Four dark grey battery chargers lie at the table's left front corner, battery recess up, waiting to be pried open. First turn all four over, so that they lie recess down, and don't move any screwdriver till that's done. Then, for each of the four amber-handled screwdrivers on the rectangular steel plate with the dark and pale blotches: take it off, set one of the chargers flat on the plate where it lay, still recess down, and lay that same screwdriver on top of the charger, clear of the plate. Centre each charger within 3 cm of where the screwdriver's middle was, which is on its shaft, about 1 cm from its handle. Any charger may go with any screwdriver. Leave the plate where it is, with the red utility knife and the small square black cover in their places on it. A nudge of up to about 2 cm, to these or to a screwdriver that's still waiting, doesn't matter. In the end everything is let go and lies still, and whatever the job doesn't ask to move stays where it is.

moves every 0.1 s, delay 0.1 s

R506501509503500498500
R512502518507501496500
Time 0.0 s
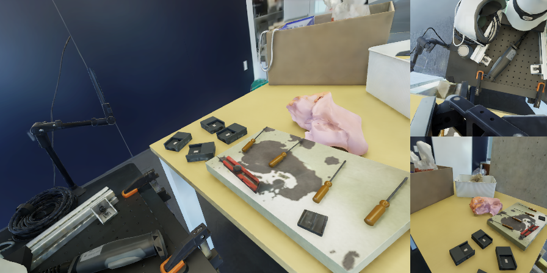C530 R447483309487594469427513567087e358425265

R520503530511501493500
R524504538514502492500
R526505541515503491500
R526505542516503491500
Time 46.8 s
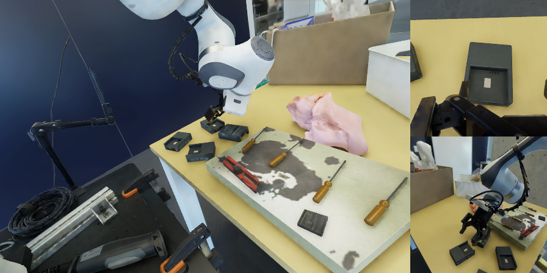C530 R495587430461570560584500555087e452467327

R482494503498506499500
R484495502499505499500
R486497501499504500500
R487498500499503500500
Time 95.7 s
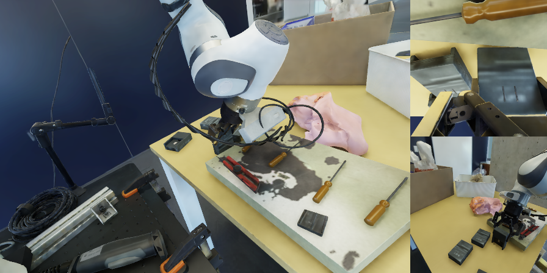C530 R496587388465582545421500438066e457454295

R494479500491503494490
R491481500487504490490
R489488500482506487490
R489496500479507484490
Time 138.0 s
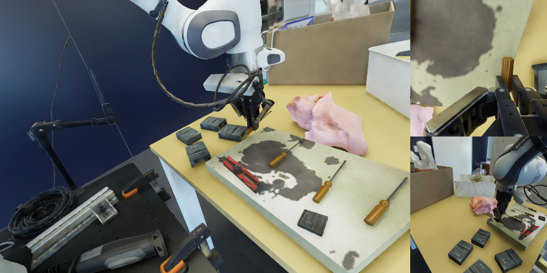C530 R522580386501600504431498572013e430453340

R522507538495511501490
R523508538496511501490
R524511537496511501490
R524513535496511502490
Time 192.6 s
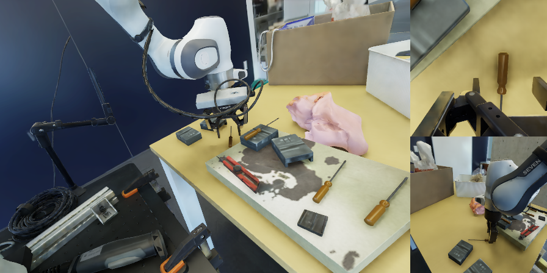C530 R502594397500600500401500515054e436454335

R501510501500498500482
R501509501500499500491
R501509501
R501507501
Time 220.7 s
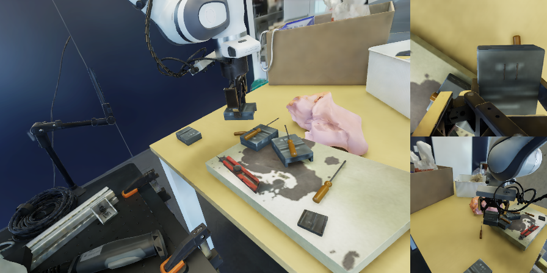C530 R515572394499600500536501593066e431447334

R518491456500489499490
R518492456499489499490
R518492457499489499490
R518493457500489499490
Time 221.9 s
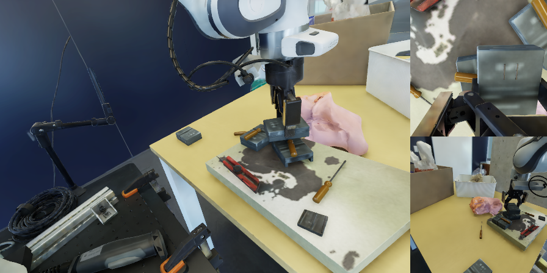C530 R537572355499600500505500600066e441445319

R522492459499489499490
R524492459499489499490
R524493461499489500490
R524494460499489500490
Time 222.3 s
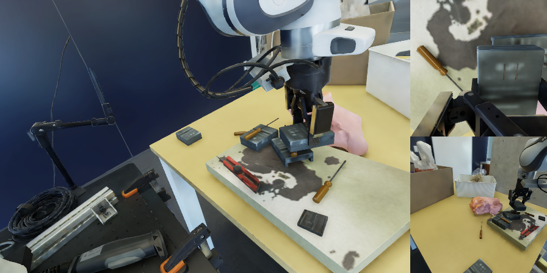C530 R543571343500600501495499600066e444446314

R525496459499489500490
R524498460498489501490
R525500460498489501490
R526501460498488502490
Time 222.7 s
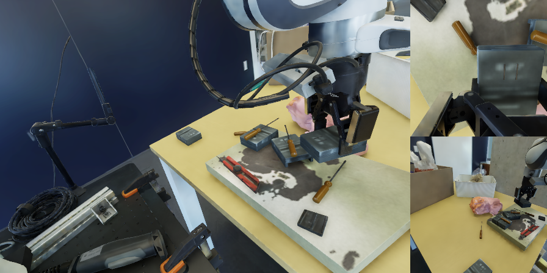C530 R550570331501600502486498599066e448447309

R525501461498489502490
R526504460497489502490
R526507459497489501490
R523508465497490501490
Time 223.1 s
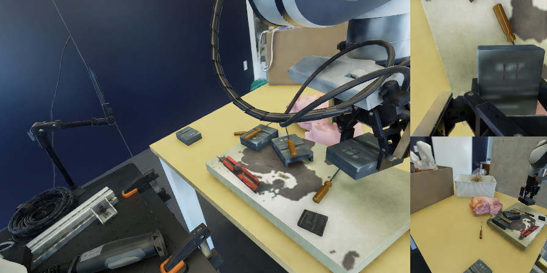C530 R557571319501600502476499597066e452450305

R518516475498492501490
R513521483498494502490
R509523490498496502490
R507518494498497501490
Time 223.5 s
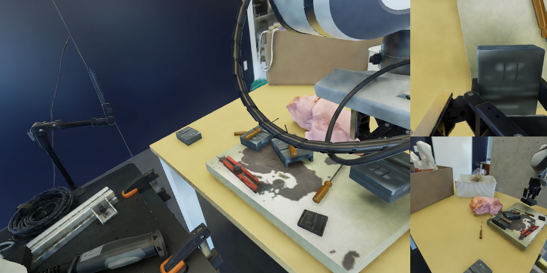C530 R561577312501600501470499595066e456454302

R506515497498498501490
R506512498
R506510498
R505510497
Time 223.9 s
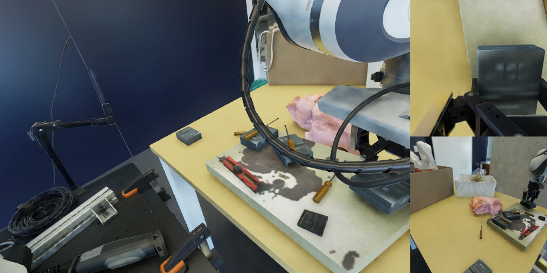C530 R561581312499600501469499595066e458458302

R505509496
R506509496
R506509497
R507509497
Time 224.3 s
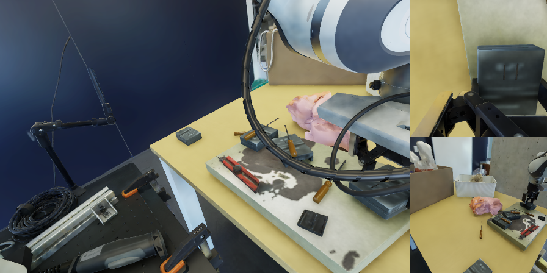C530 R561584312499600501469499595066e459459302

R506506497
R506503497
R506501497
R506499497
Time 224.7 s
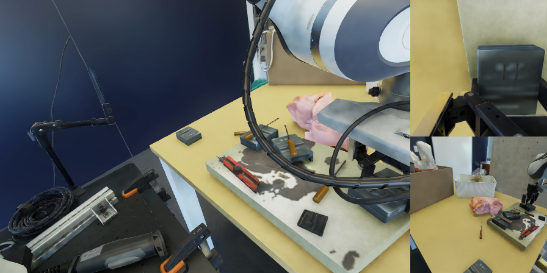C530 R561586312499600501469499595066e459460302

R506499497
R505500497
R503501497
R502501498
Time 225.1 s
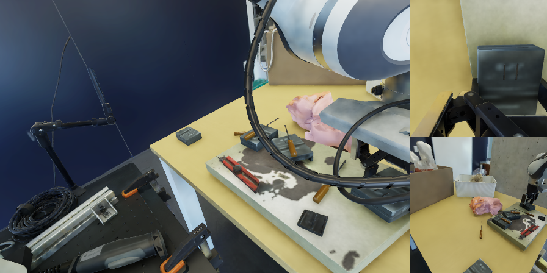C530 R562585311500600500469500595066e459461302

hold
hold
hold
hold
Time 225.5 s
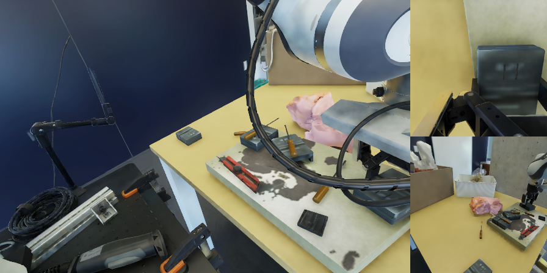C530 R563586311500600500468500595066e460461302

hold
R499499500500500500521
R499499500500500500521
R499498500500500500521
R499498500500500500514
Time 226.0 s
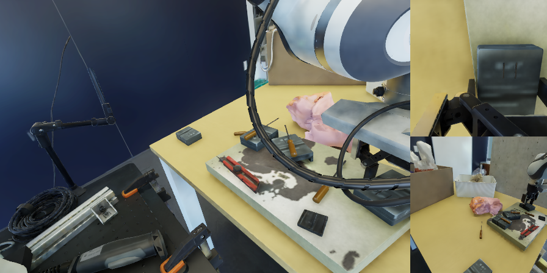C530 R563586311500600500468500595082e460461302

R498487501500500500505
R498475501
R492469512500502500500
R484466522500504501500
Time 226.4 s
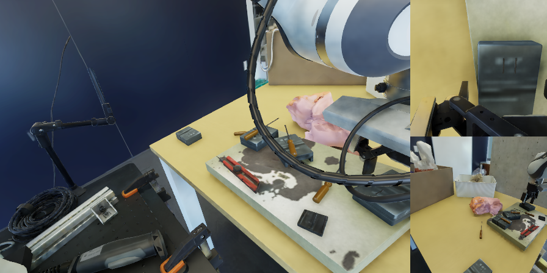C530 R564582312502600500468501595087e459460303

R474472533500506502500
R466480540499508503500
R462488542499509504500
R461493540499509504500
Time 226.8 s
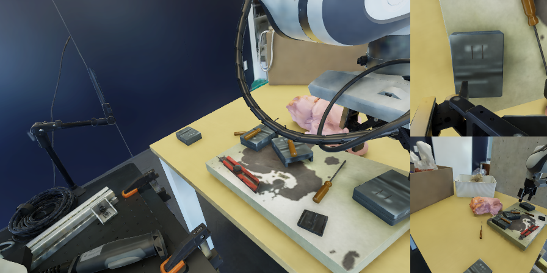C530 R561576324502600501473500596087e455455306

R463495537499509503500
R464496535499509502500
R466495535498510501500
R468495535498510501500
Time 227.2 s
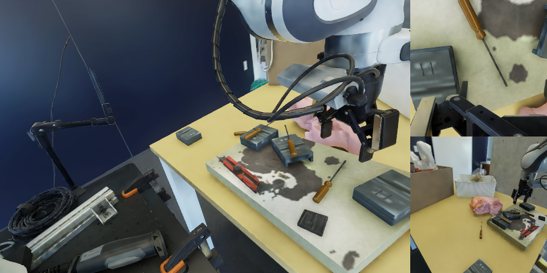C530 R553576337500600501479499598087e452453311

R469495535498510500500
R470495535499510500500
R470495534499510500500
R471495533499510500500
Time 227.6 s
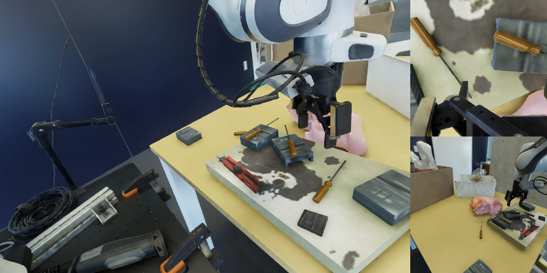C530 R546576350500600501487499599087e448451316

R471495533498510500500
R471495534498510500500
R472496534498510500500
R472496534498510500500
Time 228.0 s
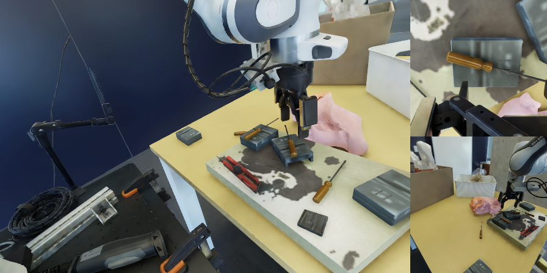C530 R539576363499600501494499600087e445450321

R473496533499510500500
R473496532498510500500
R474496532498510499500
R474496533498510499500
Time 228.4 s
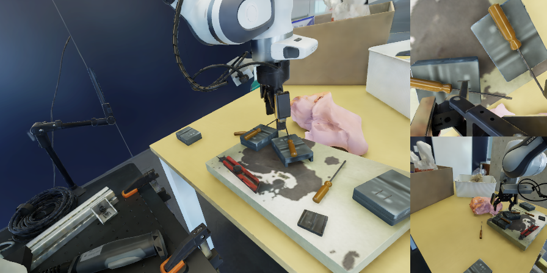C530 R533576375499600501501499600087e442450325

R475497534498509499500
R476497534499509500500
R478498535499510500500
R480498536499510500500
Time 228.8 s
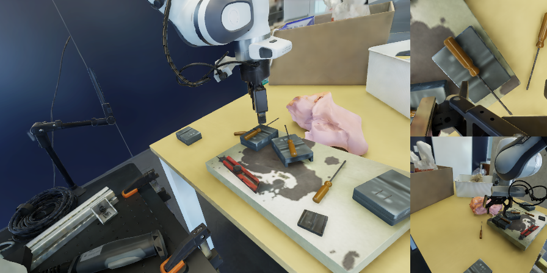C530 R524575388500600501509499600087e438450330

R480501537498510500500
R480505538498510500500
R481515536498509500500
R483521531497508501500
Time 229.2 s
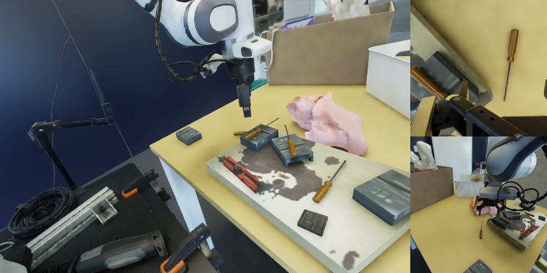C530 R518575399500600502515498599087e435451334

R490520520497507501500
R497523510498505501500
R501524503498504500500
R503524500499504500500
